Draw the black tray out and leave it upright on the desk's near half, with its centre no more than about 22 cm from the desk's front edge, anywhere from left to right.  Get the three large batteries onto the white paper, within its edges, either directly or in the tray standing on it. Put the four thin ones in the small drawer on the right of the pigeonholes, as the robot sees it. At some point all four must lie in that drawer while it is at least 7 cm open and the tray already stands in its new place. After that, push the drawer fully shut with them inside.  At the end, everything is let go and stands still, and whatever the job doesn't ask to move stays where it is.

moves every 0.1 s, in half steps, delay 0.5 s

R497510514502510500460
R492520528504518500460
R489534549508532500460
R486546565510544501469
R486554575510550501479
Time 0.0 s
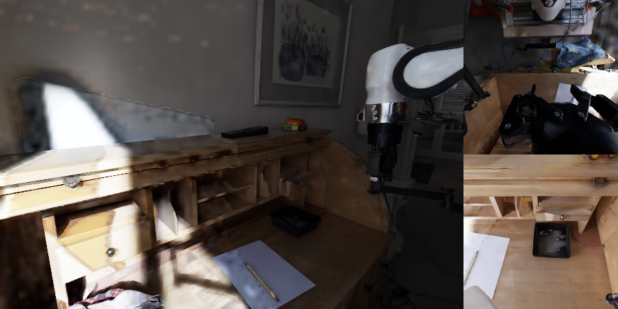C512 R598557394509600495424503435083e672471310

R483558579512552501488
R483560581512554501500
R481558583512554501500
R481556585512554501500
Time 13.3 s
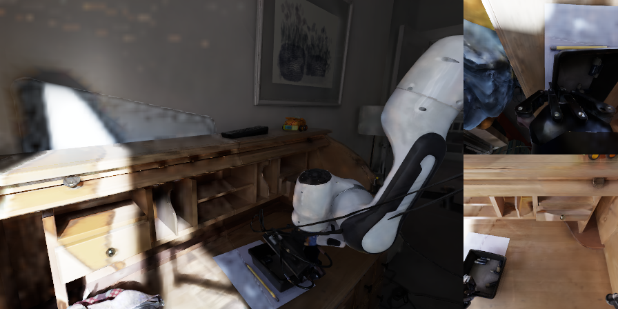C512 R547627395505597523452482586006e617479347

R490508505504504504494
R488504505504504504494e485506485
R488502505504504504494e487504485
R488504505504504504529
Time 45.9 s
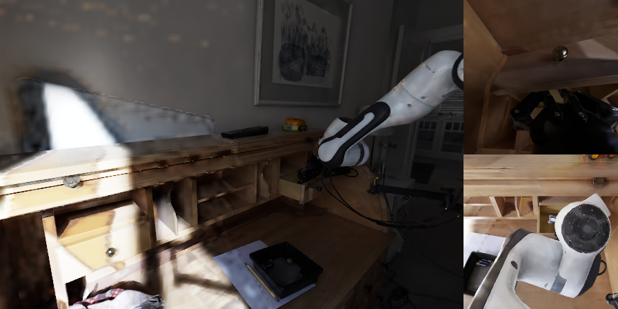C512 R577589496474584547412500452026e637485375

R502498496
R502498496
R502500496
R502500496
R502500496
R502500496
R502500496
R502500496
R502500496
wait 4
R507476490
R513454481
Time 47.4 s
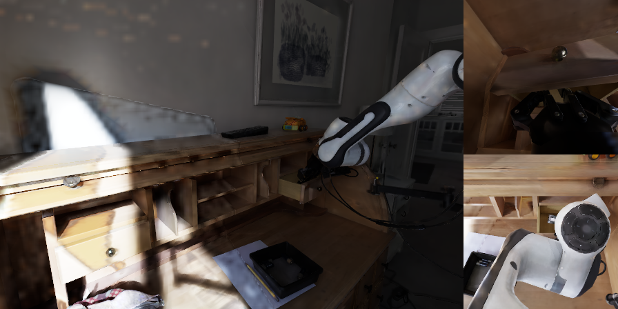C512 R577589496475584547412500453026e637484375

R522422467
R531400454
R520398429494498500514
R505404408488496501514
R482432397484496501511
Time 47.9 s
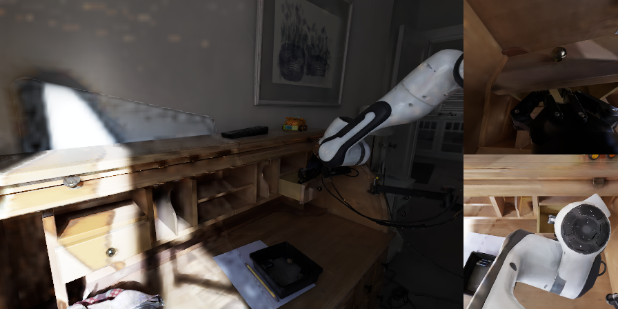C512 R577588495475584547412500453026e638483373

R464458394482496501500
R456478397480496501500
R450496401480496503500
R449504405478496503500
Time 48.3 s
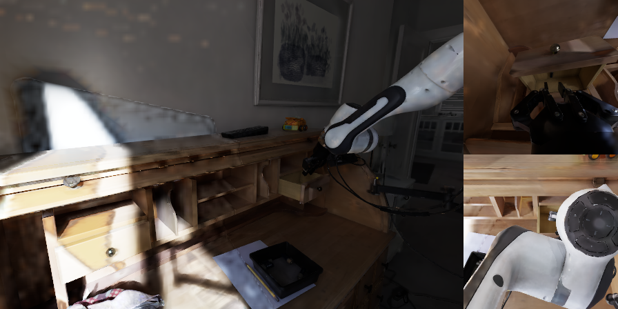C512 R580575490475585547412501453033e641477365

R449506407478496501500
R451516409480496501500
R451522411480498501500
R453530409480498501500
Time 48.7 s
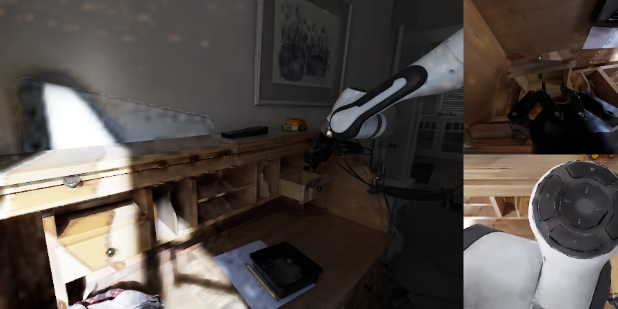C512 R577567475476589539413498451039e644472353

R455536411480498499500
R455538413480496499500
R455540413480496499500
R465526440486498501500
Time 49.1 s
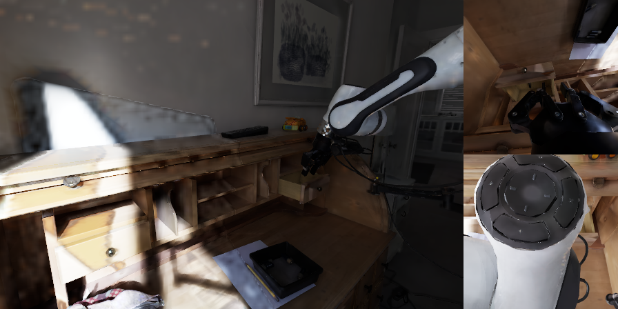C512 R571569462477593530414495449039e644471348

R465530442486500501500
R465536440484500499500
R460546430482500497500
R456558429480500497500
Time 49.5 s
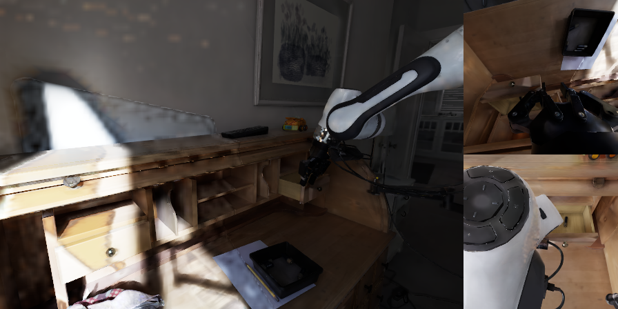C512 R566575449479596521415492448039e643470346

R456570435480500497500
R459578442480500495500
R463586454480502495500
R468586466482504495500
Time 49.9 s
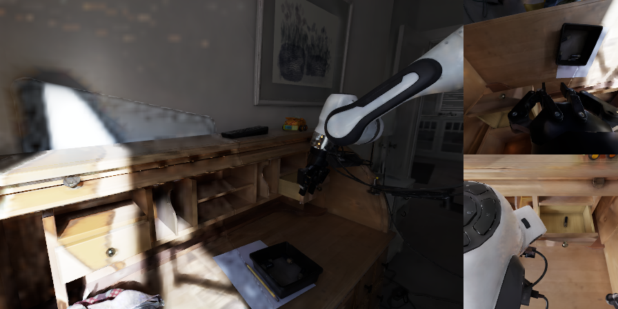C512 R563579441481597515415492448039e643470346

R469578476486504495500
R471568486488504495500
R470548496492504498500
R470538502494502500500
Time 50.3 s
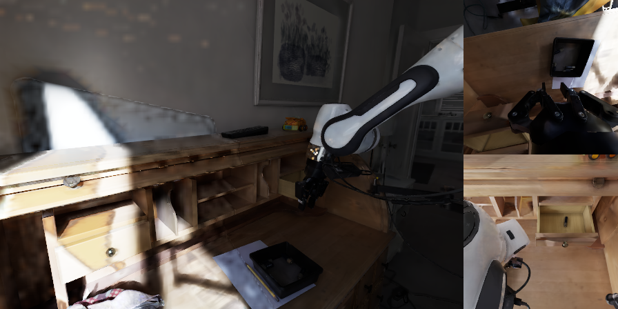C512 R560589429486599506415491449039e640471348

R470530506
R470528506496502502500
R470526506
R467526508498502502500
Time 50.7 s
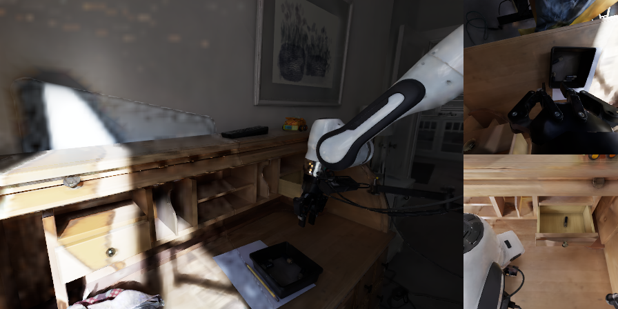C512 R559601423490599499413491451039e636473353

R467524508
R467524508498502502500
R467522510
R469518512
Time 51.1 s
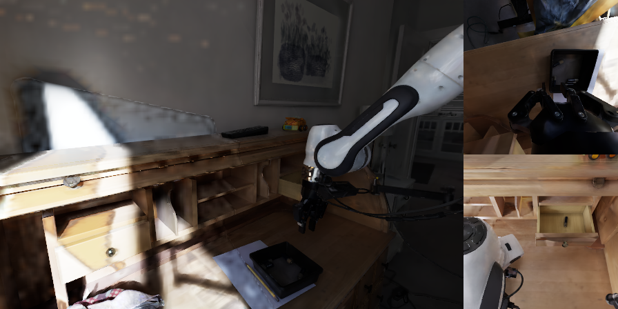C512 R559605421492600496413491452039e635475355

R469514514
R469510516
R469506516
R471506514
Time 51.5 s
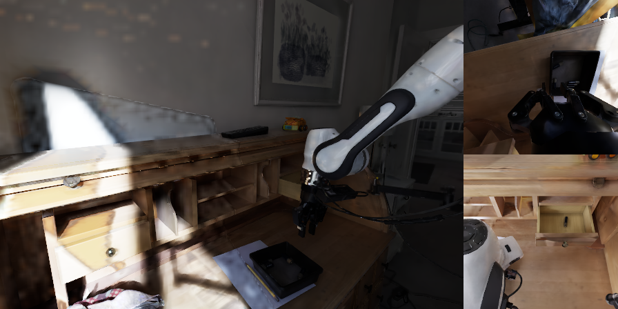C512 R559608420493600494412491453039e634475357

R471506514
R475508513
R481508509
R490504503
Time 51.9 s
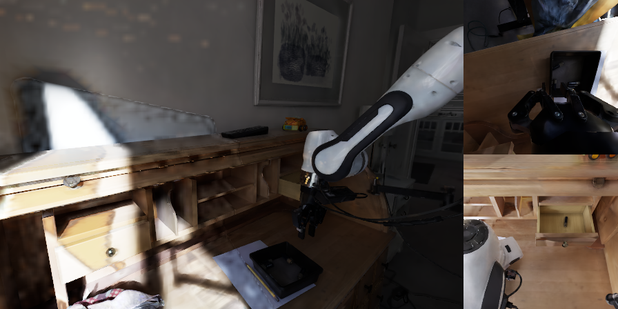C512 R559609420493600494412491454039e633476357

R494502502
R498498498
R502496498
R502496498
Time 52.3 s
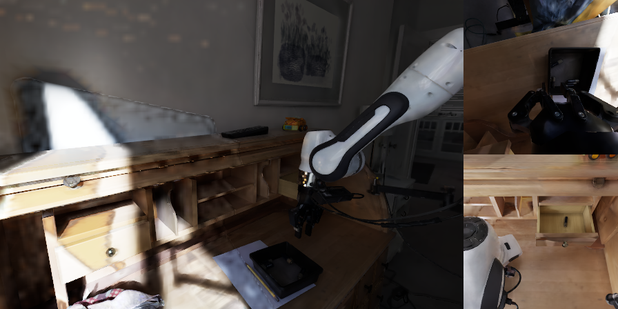C512 R556609422492600494412490454039e632477359

R504496498
R504496498
R504496498
R504496498
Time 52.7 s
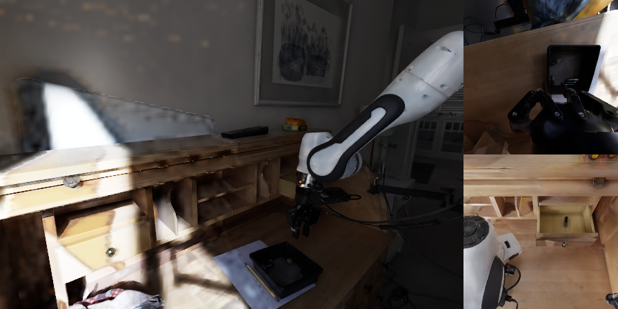C512 R555610422491599494412490454039e631478361

R504496498
R504496498
R504524496
R506552496
R502580494
R500602494
R496598496
R494588498
R494574500
R494552504
R494534506
R494518508
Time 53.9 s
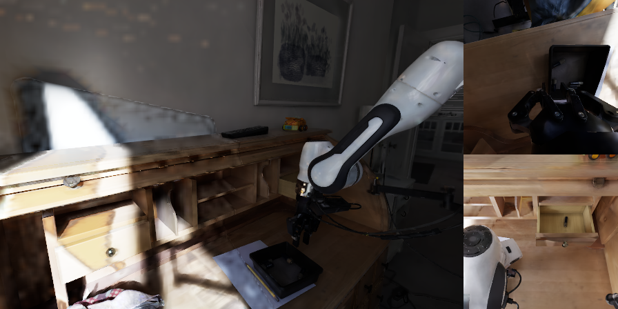C512 R555619421491599495412490454039e629480364

R494510508
R496508508
R498510506502498498461
R498510506500498498461
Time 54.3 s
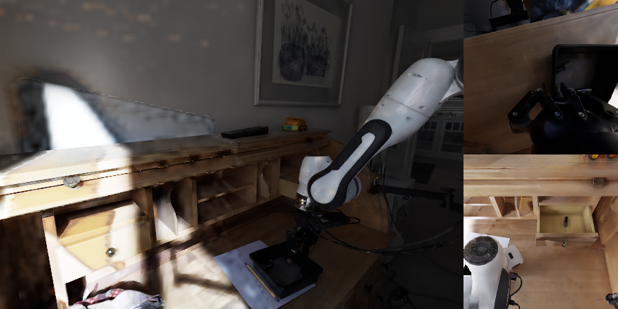C512 R555629420491599494412489454039e626485369

R498510506500500498463
R498508504500500498473
R500506504500500498482
R500502502500500498491
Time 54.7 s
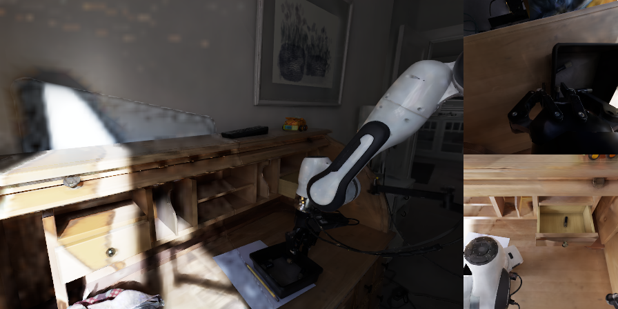C512 R554629420491599494412489454038e625485370

R500500500500500500494
R500500500500500500494
R500500500500500500494
hold
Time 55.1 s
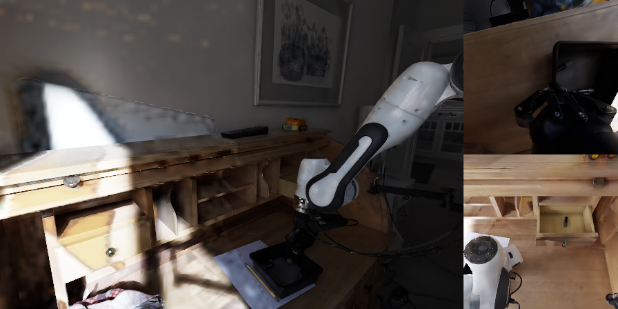C512 R554630421491599494412490453007e624486370

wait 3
R500486500
R500472500
R500456502
R500442504
R504446500
R506454494
R509466490
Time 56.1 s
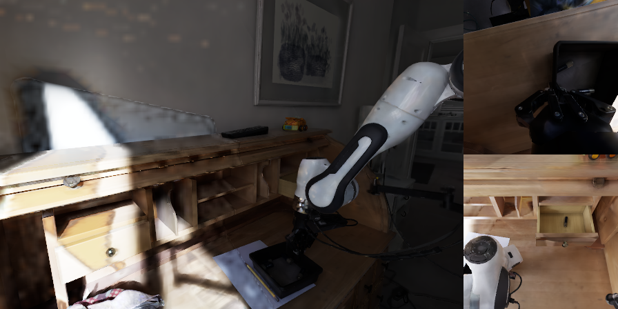C512 R554630421492600495412490453006e624486370

R511474489
R511476489
R511478489
R509478488
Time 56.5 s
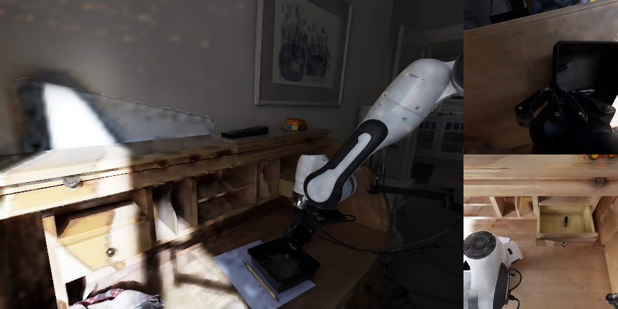C512 R553627423491600496412490453006e624485369

R507482490
R505490490
R502496492
R500502494
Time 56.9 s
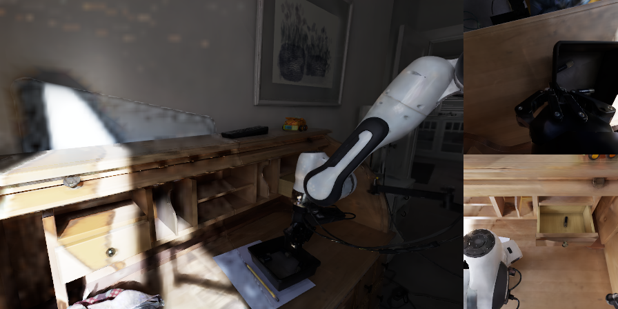C512 R553625423492600495412491453006e625484368

R498504496
R498504500
R496502502
R496502504
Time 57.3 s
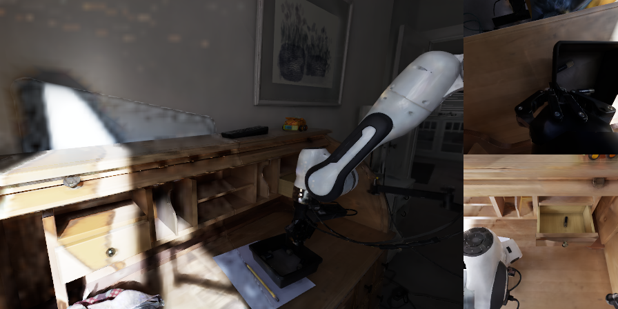C512 R554623422492600495412491453006e626483367

R496502504
R496502504
R496502504
R496502504
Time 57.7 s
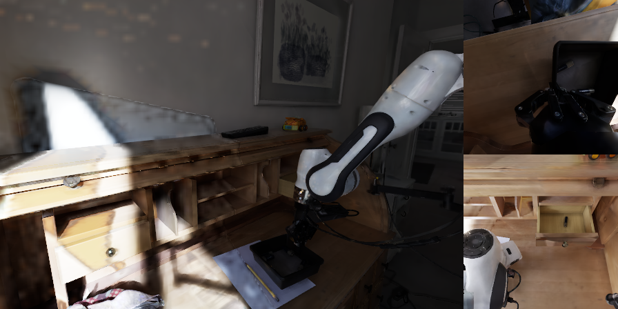C512 R554623421492600494412491453006e627483366

R496502504
R507490484514500507494
R518480463525500513494
R536472436533498518494
R551464411537500516494
R553462415531500512494
R532474458514502503494
R510486503496502496494
R490496539488502493494
